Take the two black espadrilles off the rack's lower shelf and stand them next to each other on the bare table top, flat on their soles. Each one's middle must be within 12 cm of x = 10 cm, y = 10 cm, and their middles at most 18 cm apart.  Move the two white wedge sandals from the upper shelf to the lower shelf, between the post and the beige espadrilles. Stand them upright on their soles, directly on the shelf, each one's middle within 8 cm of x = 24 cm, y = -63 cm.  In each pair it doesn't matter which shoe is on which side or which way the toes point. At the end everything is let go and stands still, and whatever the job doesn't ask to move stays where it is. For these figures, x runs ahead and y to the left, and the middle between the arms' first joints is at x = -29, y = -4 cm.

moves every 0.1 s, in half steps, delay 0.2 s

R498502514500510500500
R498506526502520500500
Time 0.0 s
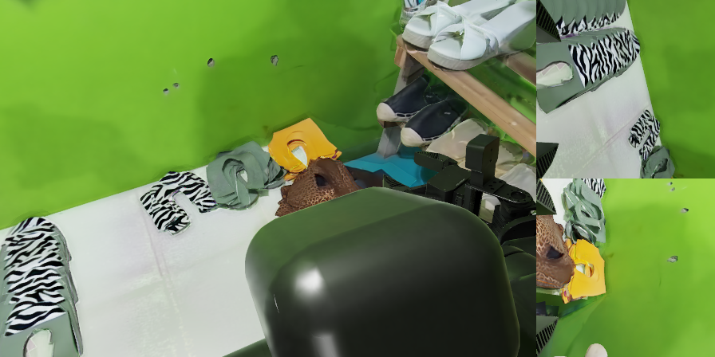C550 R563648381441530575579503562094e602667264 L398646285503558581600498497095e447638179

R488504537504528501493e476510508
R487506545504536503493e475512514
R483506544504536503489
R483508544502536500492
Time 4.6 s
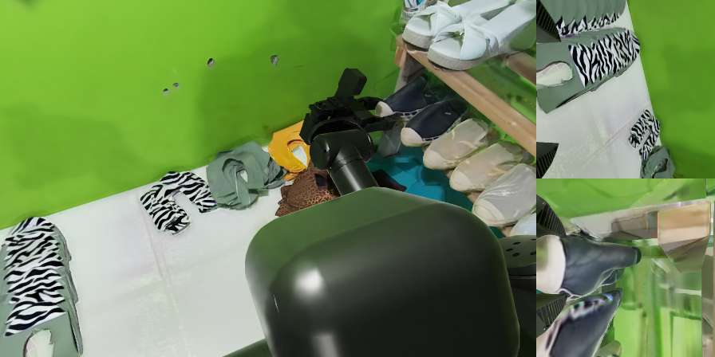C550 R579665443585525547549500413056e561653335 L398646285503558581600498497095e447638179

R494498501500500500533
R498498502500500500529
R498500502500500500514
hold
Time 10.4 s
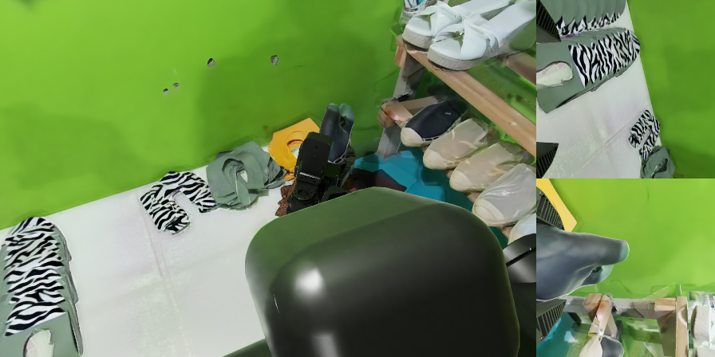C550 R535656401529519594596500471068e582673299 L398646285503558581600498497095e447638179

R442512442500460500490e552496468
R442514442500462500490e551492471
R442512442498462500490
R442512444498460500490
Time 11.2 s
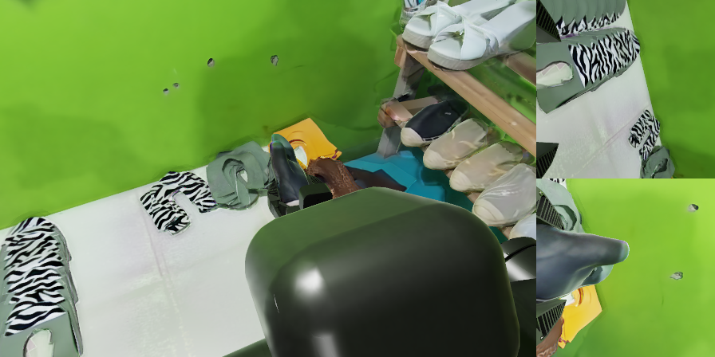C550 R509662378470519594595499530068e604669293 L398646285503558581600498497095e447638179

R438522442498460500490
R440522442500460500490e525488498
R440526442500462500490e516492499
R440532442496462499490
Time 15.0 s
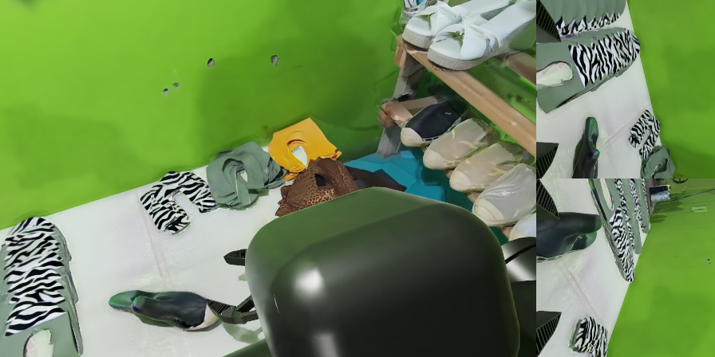C550 R475676337410524536537499593088e614662300 L398646285503558581600498497095e447638179

R566448559500540502500
R566454559500540502500
R564460557500540502500
R562464556500540500500
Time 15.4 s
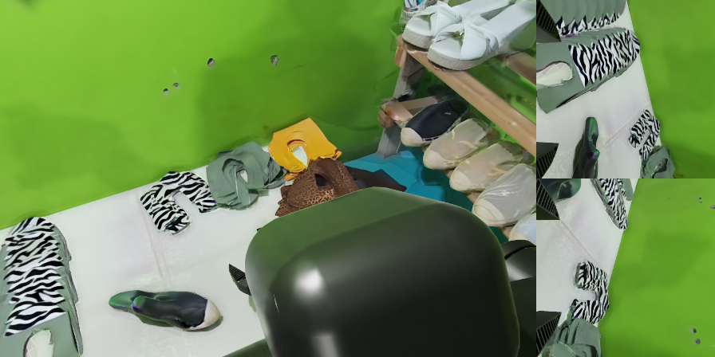C550 R489667349424525560562500578088e616662292 L398646285503558581600498497095e447638179

R560468556500540500500
R560472558500540502500
R560478558500540502500
R560480558502540502500
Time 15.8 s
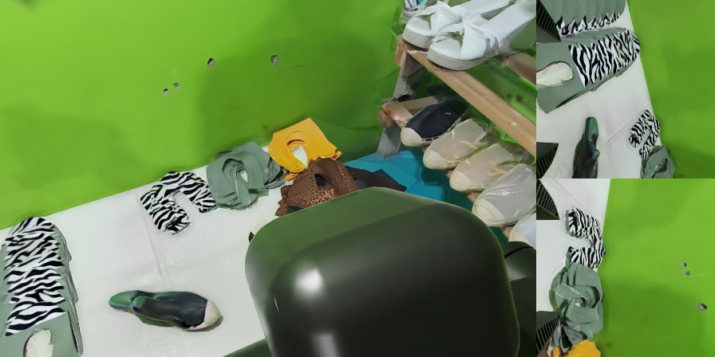C550 R502661361445525580582499557088e612665286 L398646285503558581600498497095e447638179

R558480558502540502500
R560484556500540500500
R560482556500540500500
R561482552502540500500
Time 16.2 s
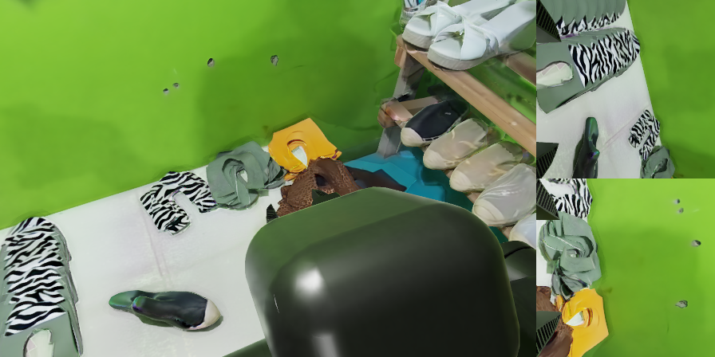C550 R515658373470525592595500531088e604669282 L398646285503558581600498497095e447638179

R563486548502540500500
R564490542500540502500
R567490539500542502500
R567492537502542500493e467508527
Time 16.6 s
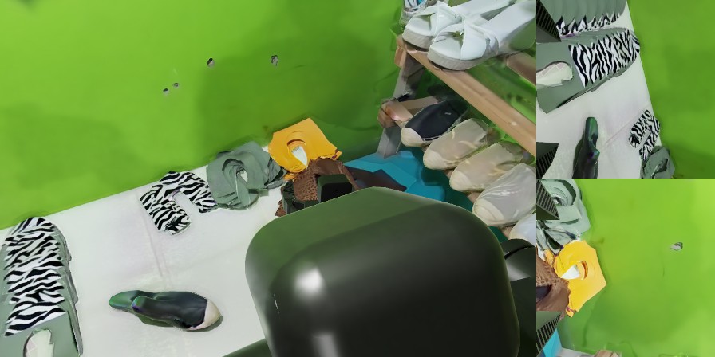C550 R530656383501525597600500499088e592673282 L398646285503558581600498497095e447638179

R565494534502540500493e473506532
R567494537502540500492
R568496533500540500494
R571498535500540500495
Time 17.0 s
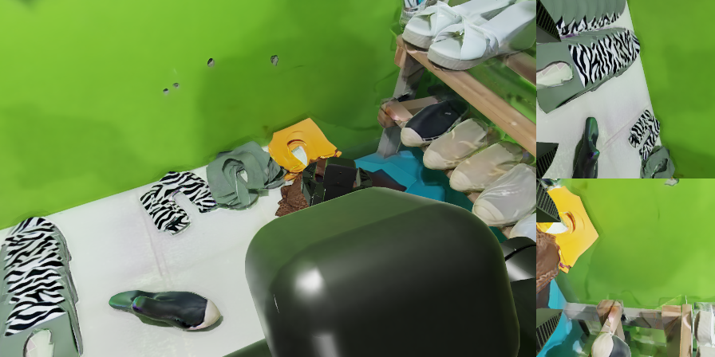C550 R542655389526524593596500473081e585675285 L398646285503558581600498497095e447638179

R575500540500542500500
R582504545502542500500
R586508548502540500500
R590514548500540500500
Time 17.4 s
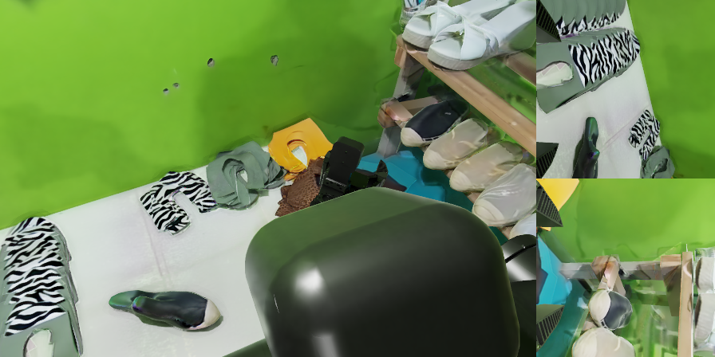C550 R560656398555524580583500444077e575675291 L398646285503558581600498497095e447638179

R587516550500540502500
R565510536500528502500
R543506525500518500500
R521502511502510500500e505496519
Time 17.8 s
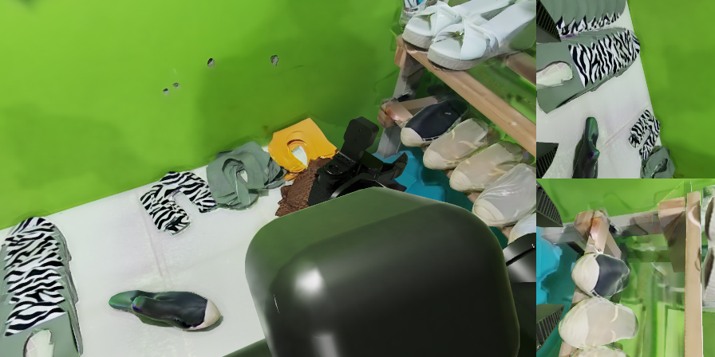C550 R574659406571525566568500427077e571674297 L398646285503558581600498497095e447638179

R506500503e508498511
R500496500
R498496500
R498496500
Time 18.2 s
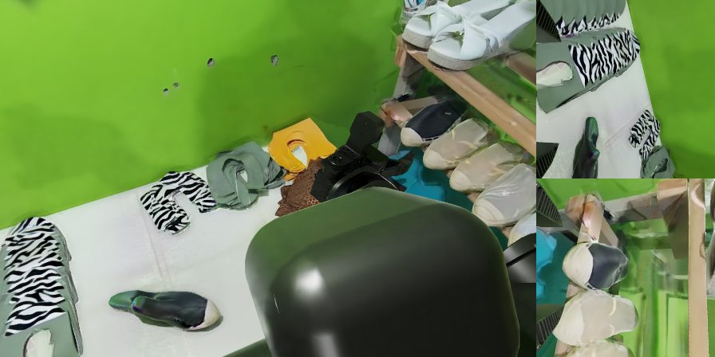C550 R576659407573525564566500425077e572673300 L398646285503558581600498497095e447638179

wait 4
R520506517500502500500
R538512532500506500500
R556518545498510498500
R559522550498510498500
R561520548500508500500
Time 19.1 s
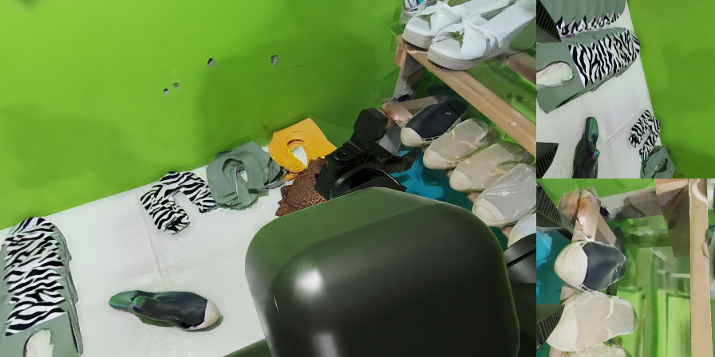C550 R582661412575524561563500423077e573673303 L398646285503558581600498497095e447638179

R558518543
R545510533
R535508524
R518504513500502500460e518496513
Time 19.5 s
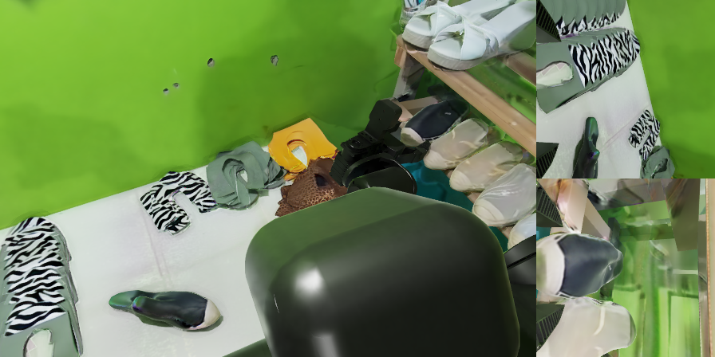C550 R593664421577524559561500420077e576671309 L398646285503558581600498497095e447638179

R510504504498502500460e515496506
R502500500498500498460
R500502500500498500460
R500502500500500500460
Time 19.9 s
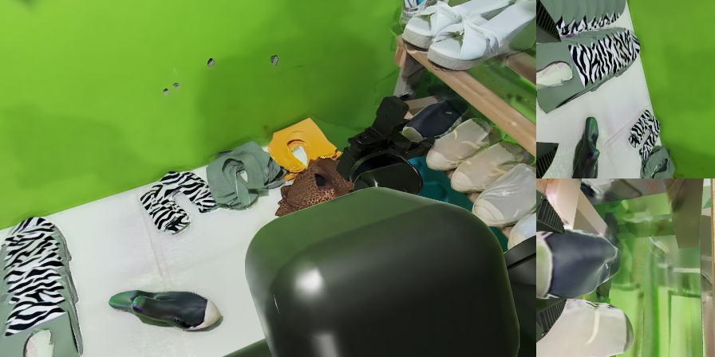C550 R595664423578524558560500420063e578670310 L398646285503558581600498497095e447638179

R500502500500500500460
R484500500
R468500499
R456500499
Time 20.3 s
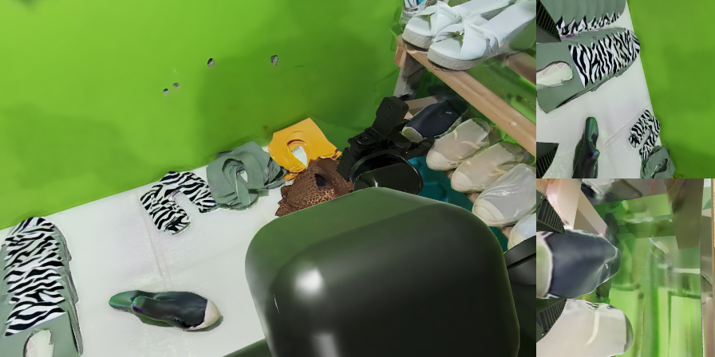C550 R595664422578524558560500420063e577670311 L398646285503558581600498497095e447638179

R456498499
R464498500
R472498500
R488498500500500500532
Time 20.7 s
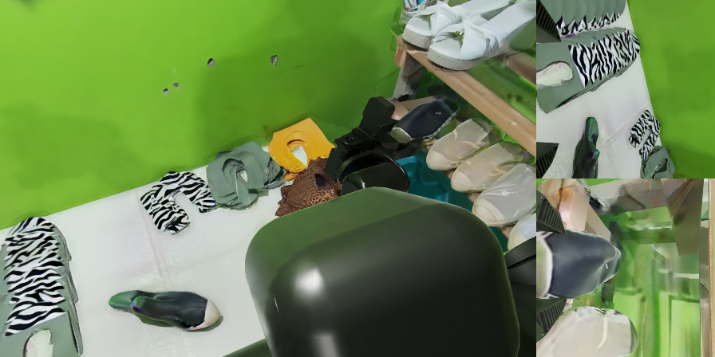C550 R586664422578524558560499420063e574670312 L398646285503558581600498497095e447638179

R494498501500500500532
R500500500500500500528
R500502500500500500514
hold
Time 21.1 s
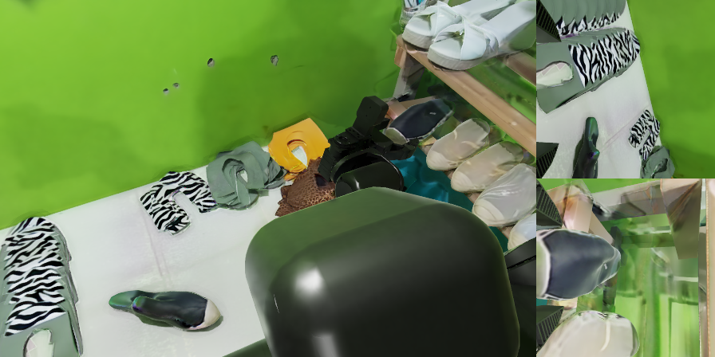C550 R585664422578524558560500420092e572670312 L398646285503558581600498497095e447638179

hold
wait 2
R513502510
R527502522
R542498531
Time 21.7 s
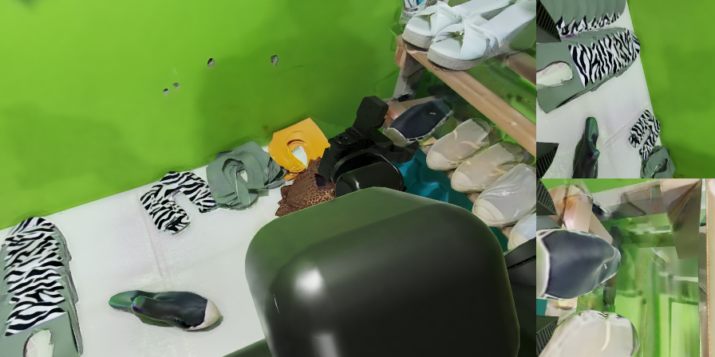C550 R586665423577524559561499420094e573669313 L398646285503558581600498497095e447638179

R543496533
R534498526
R526498518
R513498510500500500460e515496510
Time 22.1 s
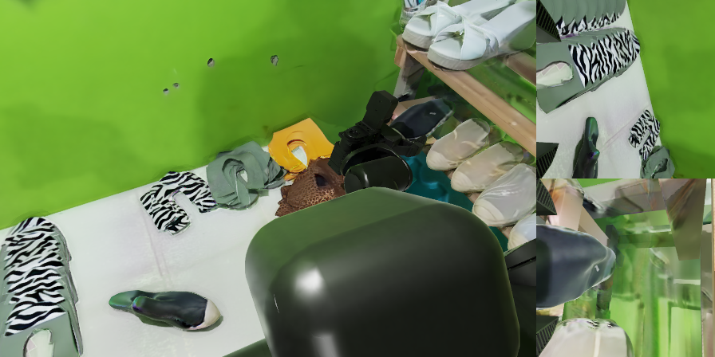C550 R592665428577524558560499420094e575668315 L398646285503558581600498497095e447638179

R508498503500500500460e513496506
R502496500500500500460
R500500500500500500460
R502500500500500500460
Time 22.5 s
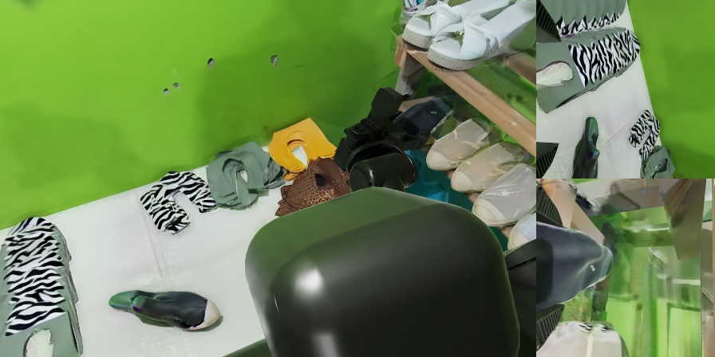C550 R594664430577524559560499420074e577668317 L398646285503558581600498497095e447638179

R502500500500500500460
R502500500500500500460
R500478500
R500456500502500498490
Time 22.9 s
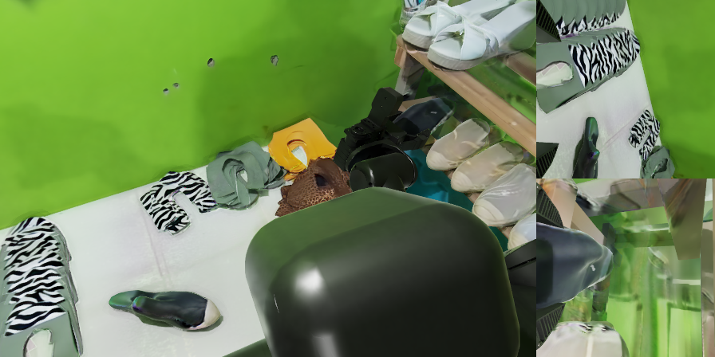C550 R594664430577524559561499420074e577668317 L398646285503558581600498497095e447638179

R502446502
R504450503
R502470500
R502484500
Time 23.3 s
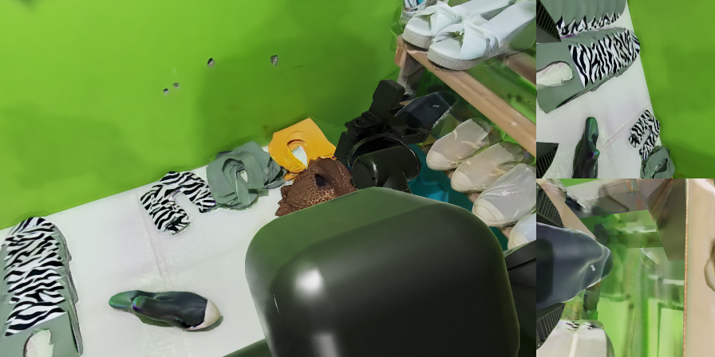C550 R594657430577524559561499421074e578667318 L398646285503558581600498497095e447638179

R502494500
R502496500
R502496500
R502496500
R502496500
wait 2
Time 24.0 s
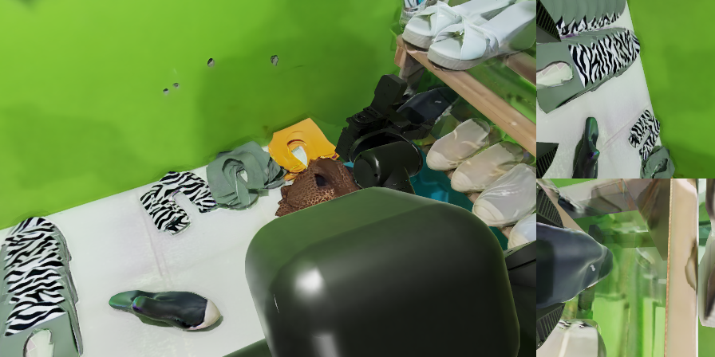C550 R594656430577523559561499421074e577667319 L398646285503558581600498497095e447638179

hold
R474498488502498498490
R447498476
R414504464500492498490
R403504459500490498490
R393504449500480498490
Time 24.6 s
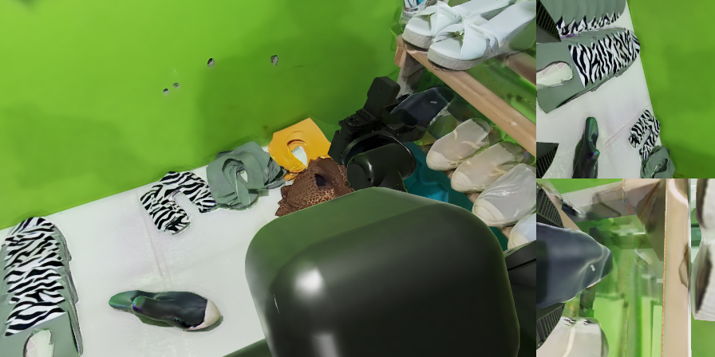C550 R583654424577521561562500422074e575668315 L398646285503558581600498497095e447638179

R389502444500470498490
R400502440502464498490e505524432
R406502439502460498490e517522432
R415508436500460498490
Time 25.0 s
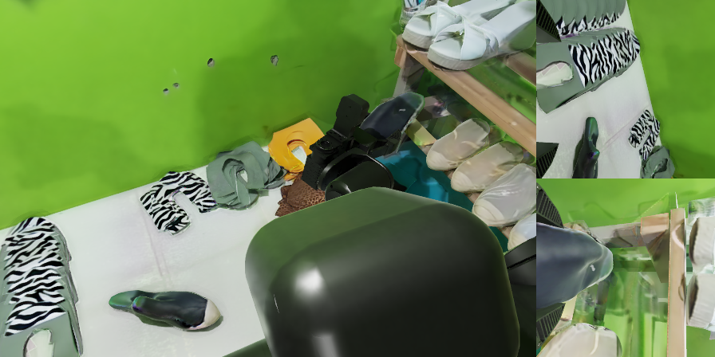C550 R563654414563519576577501436074e575672306 L398646285503558581600498497095e447638179

R419508437500460498490
R423510437498460500490
R423510437498458500490
R426510442498458500490
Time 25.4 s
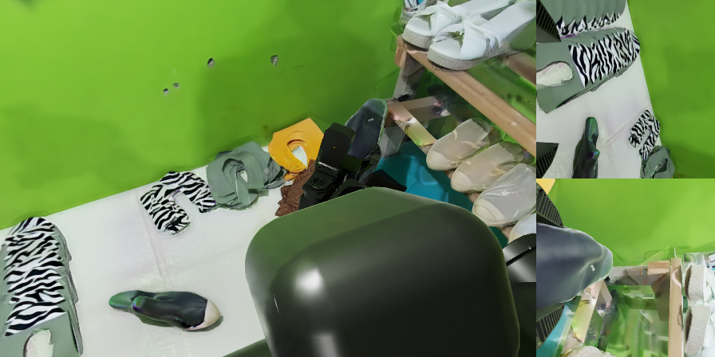C550 R547655402539518590592500460074e582674296 L398646285503558581600498497095e447638179

R430514445498460500490
R435514451500460500490
R434516455498460500490
R438516458498460500490
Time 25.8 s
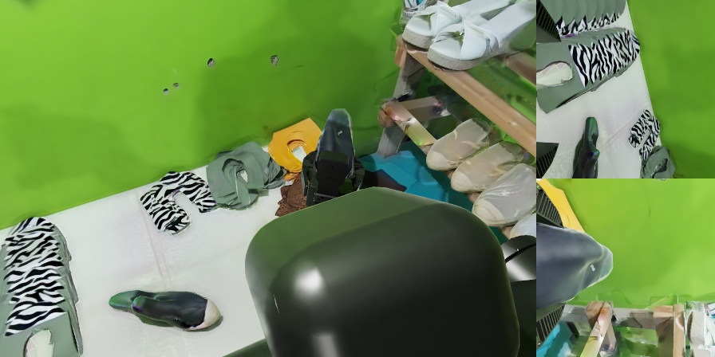C550 R535656393515518597599500484074e591673290 L398646285503558581600498497095e447638179

R437514460500460500490
R439516460498460500490
R439516460498460500490
R441516463500460500490
